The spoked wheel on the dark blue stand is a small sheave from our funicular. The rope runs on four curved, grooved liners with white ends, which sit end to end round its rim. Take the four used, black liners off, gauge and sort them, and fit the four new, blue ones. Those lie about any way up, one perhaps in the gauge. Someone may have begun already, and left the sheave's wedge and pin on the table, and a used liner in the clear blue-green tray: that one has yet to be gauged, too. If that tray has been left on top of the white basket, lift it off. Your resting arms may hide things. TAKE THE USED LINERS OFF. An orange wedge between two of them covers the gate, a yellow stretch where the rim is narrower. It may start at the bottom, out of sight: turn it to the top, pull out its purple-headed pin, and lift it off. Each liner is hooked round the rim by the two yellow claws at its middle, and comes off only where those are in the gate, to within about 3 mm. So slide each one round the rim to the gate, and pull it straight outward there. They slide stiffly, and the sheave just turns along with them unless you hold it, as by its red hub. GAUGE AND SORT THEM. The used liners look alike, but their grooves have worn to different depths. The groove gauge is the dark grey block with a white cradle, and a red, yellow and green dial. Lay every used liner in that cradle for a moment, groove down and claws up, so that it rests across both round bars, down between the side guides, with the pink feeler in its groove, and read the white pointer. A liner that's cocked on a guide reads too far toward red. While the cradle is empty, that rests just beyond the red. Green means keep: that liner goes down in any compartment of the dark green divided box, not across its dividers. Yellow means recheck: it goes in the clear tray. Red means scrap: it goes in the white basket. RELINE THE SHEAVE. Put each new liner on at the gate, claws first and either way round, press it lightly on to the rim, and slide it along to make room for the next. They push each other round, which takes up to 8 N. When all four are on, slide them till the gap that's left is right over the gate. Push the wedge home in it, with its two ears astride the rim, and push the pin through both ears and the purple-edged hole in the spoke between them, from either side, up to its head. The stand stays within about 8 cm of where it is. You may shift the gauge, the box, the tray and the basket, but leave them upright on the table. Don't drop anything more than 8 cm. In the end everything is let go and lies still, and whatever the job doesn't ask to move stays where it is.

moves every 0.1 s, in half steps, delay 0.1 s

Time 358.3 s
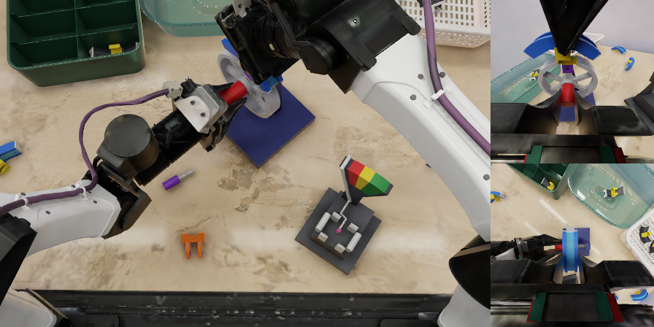C571 R502652347456575550576501565030 L499672344575500566565516426024

R509506501 L497504501
R509506501 L497504501
R509506501 L496502502
R508506498 L496502502
R505506496 L497504501
R505506496 L497504501
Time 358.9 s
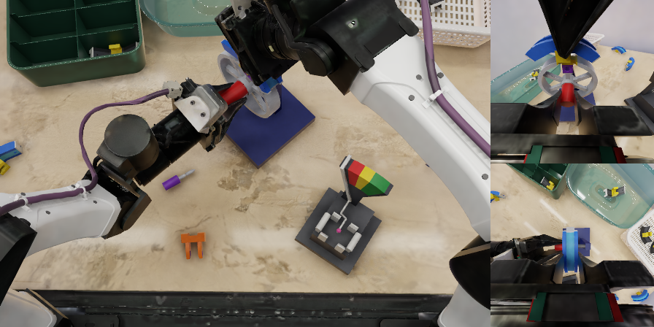C571 R502653348456575550576501565030 L499672344575500566565516426024

R505506496 L497502501
R505506496 L497502501
R504506498 L496504502
R504506498 L497504501
R504506498 L496502502
R504506498 L496504502
R504506498 L496502502
R504506498 L497502501
R504506498 L497502501
R503508499 L496504502
R501514498 L496504502
R499520497 L496502502
R499524497498500496490 L497502501
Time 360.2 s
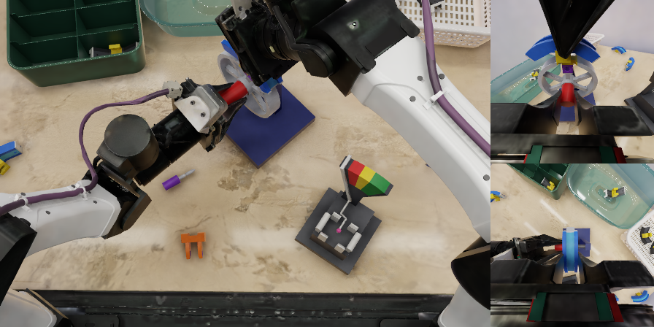C571 R502653347456574550575501566030 L499672344575500566565516426024

R499526497496500495490 L496504502
R498530496494500494490 L496504502
R498530496494500494490 L497502501
R498530496494500494490 L496502502
R498530496494498494490 L496502502
R498530496494498494490 L497502501
R498530496494500494490 L497504501
R498530496494500494490 L496502502
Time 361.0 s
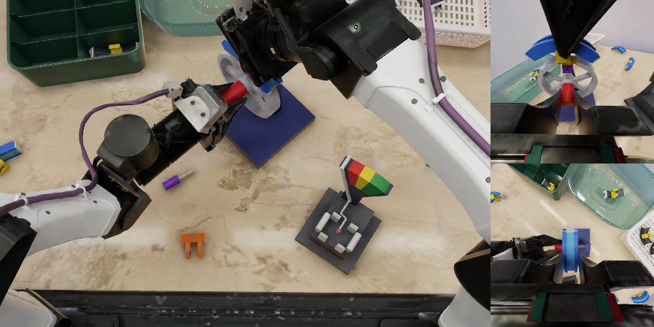C571 R502653347455574551575500566030 L499672344575500566565516426024

R498530496492500493490 L497502501
R499530497492500493490 L496502502
R499530497492500493490 L497504501
R498530496494500494490 L496502502
R499528497494500494490 L497504501
R499528497494500494490 L496502502
R501528498492500493490 L496502502
R500530500492500493490 L496502502
R503532502492500493490 L496504502
R503536502492500493490 L496502502
R503540502492500493490 L496502502
R502540501492500493490 L497502501
R503540502492500493490 L497504501
R503540502491500492490 L497502501
R503540502491500492490 L496502502
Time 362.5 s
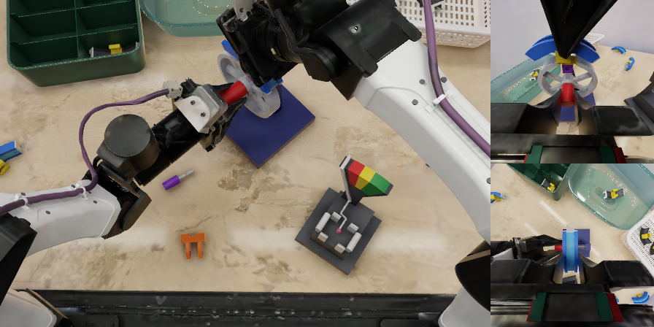C571 R502653347455573551575500566030 L499672344575500566565516426024

R502540501491500492490 L497504501
R502540501491500492490 L496502502
R502538501491500492490 L496502502
R502540501491500492490 L497504501
R502538501491500492490 L497504501
R502538501491500492490 L497502501
R503540502491500492490 L497502501
R503538502491500492490 L497502501
R502540501491500492490 L496502502
R501540503492500493490 L496504502
R499542502492502493490 L497504501
R497544501492500493490 L497502501
R497548501491500492490 L497502501
R497548501491500492490 L496504502
R497548501491500492490 L496502502
R497548501491500492490 L497502501
R497548501491500492490 L497502501
R497548501491500492490 L497504501
R497548501491500492490 L497502501
R497548501491502492490 L496504502
R497548501491500492490 L496502502
R497548501491500492490 L497502501
R497548501491502492490 L497504501
R497548501491500492490 L496502502
R497548501491500492490 L497502501
R499548502491502492490 L497504501
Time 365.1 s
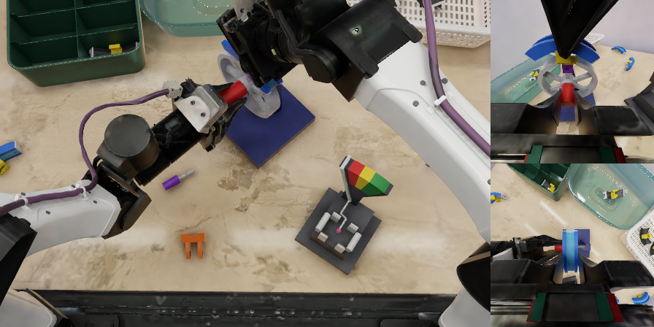C571 R502653347455573551575500566030 L499672344575500566565516426024

R500500500500500500490 L496504502
L496502502
L497502501
L497504501
R503504495495500497490 L497502501
R507504492492500493490 L496502502
R506498494491500492490 L497504501
R504492498491500492490 L496502502
R505492496492500493490 L496502502
R505494496496500495490 L496502502
R505492496 L497504501
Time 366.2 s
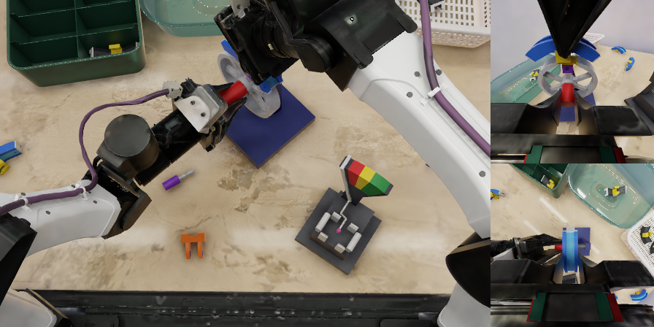C571 R502653348456576549575501566030 L499672344575500566565516426024

R505492496 L497502501
R505492496 L496502502
R505492496 L496502502
R504492498 L497502501
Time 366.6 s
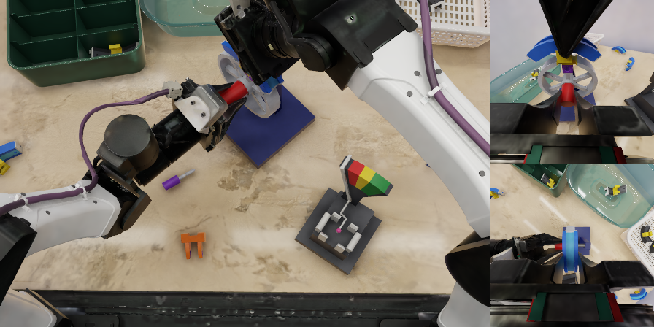C571 R503654347457577547575501566030 L499672344575500566565517426024

R497482505505502503490 L496502502
R497476505506502506490 L497504501
R497476505506502506490 L496504502
R497476505506502506490 L496502502
R497476505506502506490 L497504501
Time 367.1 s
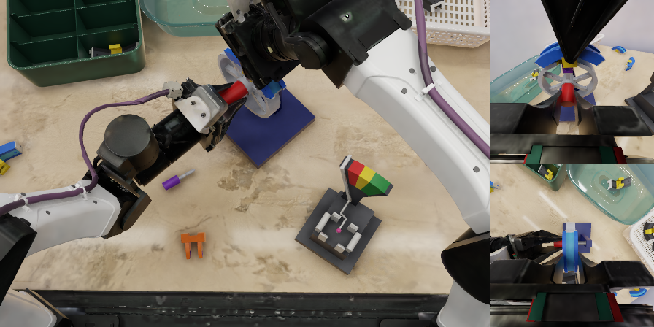C571 R503655346459579545575501566030 L499672344575500566565517426024

R497476505506502506490 L497504501
R497476505506502506490 L497502501
R494476510509502508490 L497502501
R490476513510500510490 L497502501
R490482517512500511490 L496502502
R489490519514500515490 L496502502
R490492517513500514490 L496504502
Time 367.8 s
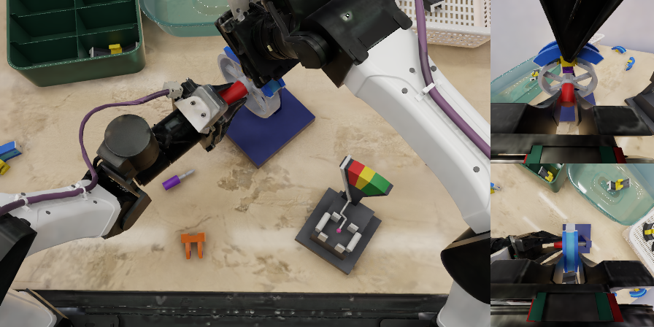C571 R503654347458578547575501566030 L499672344575500566565517426024

R494506510508500509490 L497502501
R498514508503500506490 L497504501
R499522506 L497504501
R500528504 L497504501
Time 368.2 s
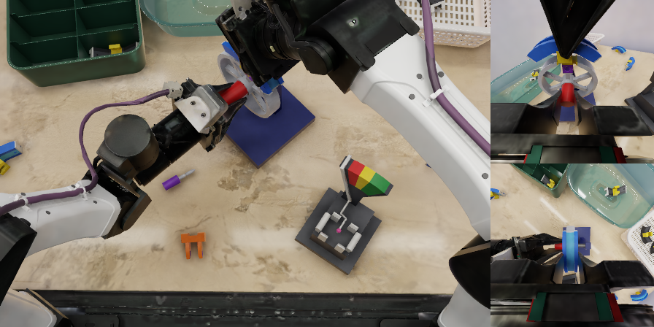C571 R503653347456575549575501566030 L499672344575500566565517426024

R500526504 L497502501
R501522503 L497502501
R501516503501500503490 L496502502
R501516503 L497502501
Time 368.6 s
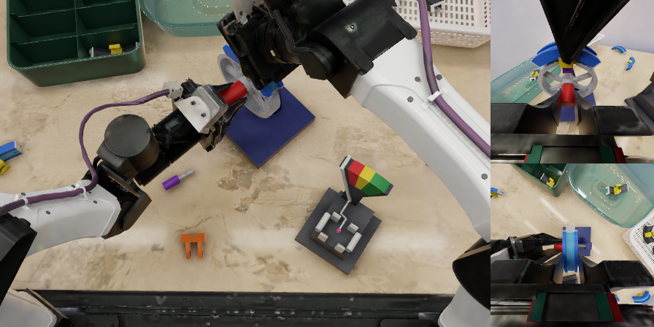C571 R503655347456575549575501566030 L499672344575500566565517426024

R501514503 L497504501
R501514503 L496502502
R501514503 L497502501
R501514503 L497502501
R501512503 L497504501
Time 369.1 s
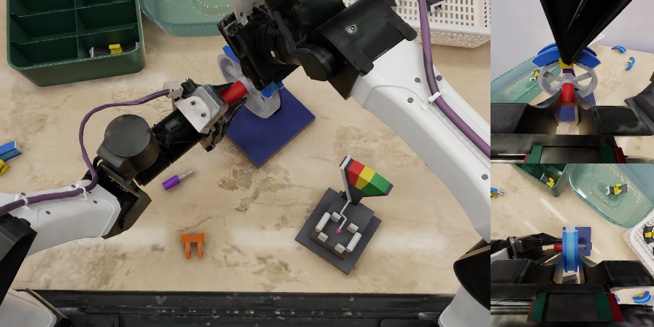C571 R503656347456575549575501566030 L499672344575500566565517426024

R501510503 L496504502
R501510503 L497502501
R501510503 L496502502
R501508503 L496502502
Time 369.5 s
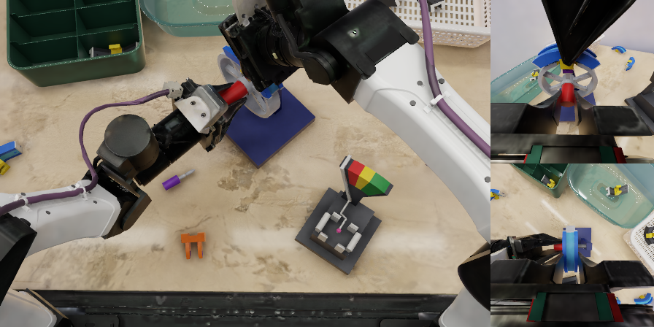C571 R503656347454574549575502566030 L499672344575500566565517426024

R501508503 L497502501
R501508503 L497502501
R501508503 L497504501
R501508503 L497502501
R501508503 L497502501
R501508503 L497504501
R501508503 L500504500494500494490
R502508501 L502504497487500490490
R502508501 L502504497472502477490
R502508501 L502504497457502463490
R500508500 L502504497443502451490
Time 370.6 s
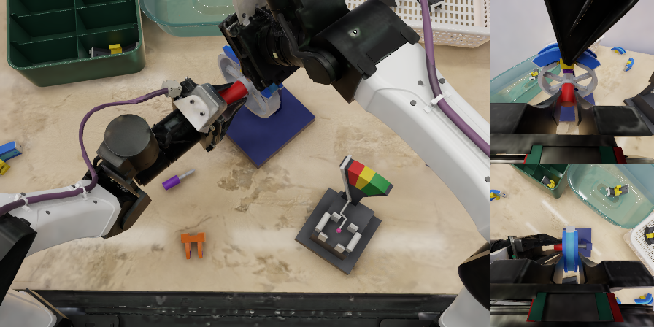C571 R503656347454574549575502566030 L499672344575500566565515426024

R502508501 L506504494435504441490
R503508499 L507500492435506441490
R505512496496500495490 L509496492436508442490
R504506498 L509496492431508439490
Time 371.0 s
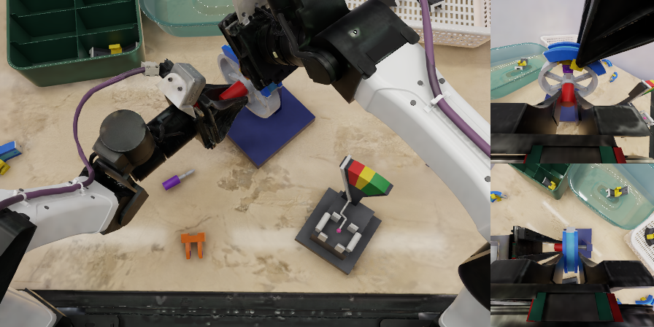C571 R502656347453573550575503566030 L499672344575500566566485426024

R504502498 L509496492423508430490
R504500498 L509496492421508429490
R504500498 L509496492423508430490
R504500498 L508494491426508432490
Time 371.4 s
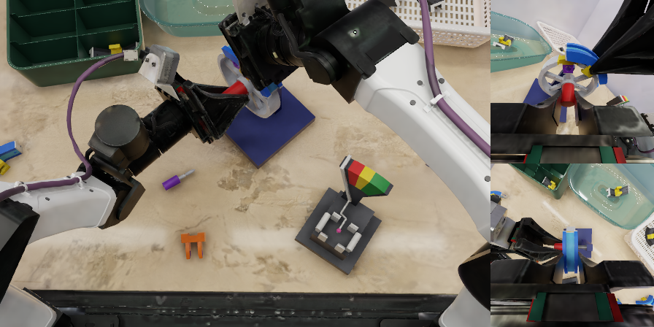C571 R502656347453573549575503566030 L499672344575500567555443438024

R504500498 L507496492425508434490
R504500498 L505492496432508438490
R504500498 L501490498439508442490
R504500498 L500492500443508446490
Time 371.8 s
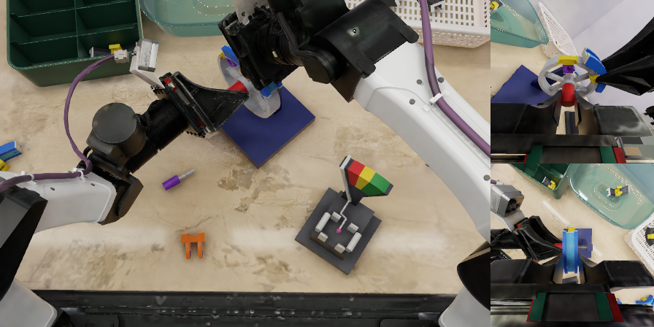C571 R502656347453574549575503566030 L499672344574500567535415461024

R504500498 L500498500445506447490
R504500498 L501502498453506457490
R504500498 L500506500458504464490
R504500498 L499504502472502477490
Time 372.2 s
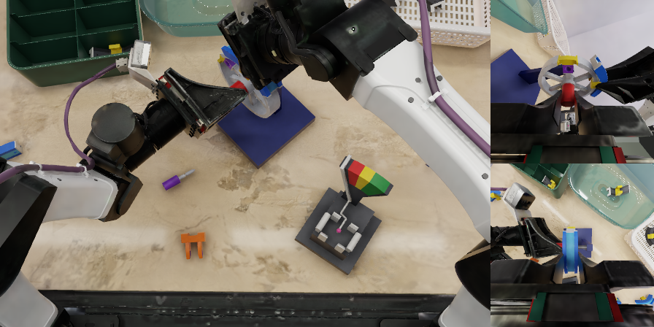C571 R502656348454574549575503566030 L499672344575499566516403480024

R505500496 L496506502479500484490
R505500496 L496506502485500489490
R504500498 L496506502489500491490
R504500498 L496506502490500494490
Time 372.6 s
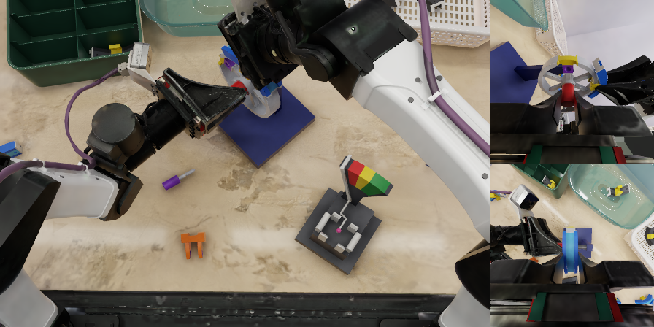C571 R502656348454574549575503566030 L499672344576499565510401487024

R504500498 L496506502491500495490
R504500498 L496506502491500495490
R504500498 L496506502491500495490
R504500498 L496506502491500495490
R504500498 L496506502491500495490
R504500498 L496506502491500495490
R504500498 L496506502491500495490
L496506502491500495490
L499504502495500497490
R501502498 L499504502497500498490
R501500498500500500523 L499502502498500499490
R501502498500500500523 L500500500500500500490
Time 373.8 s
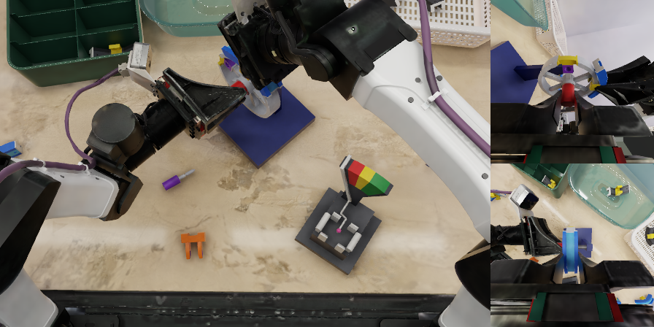C571 R502656347454574549575503567030 L499672344576499565510401488024

R501502498498500499520
R483494502499496509500
R478484494497494512500
R482478487494494510500
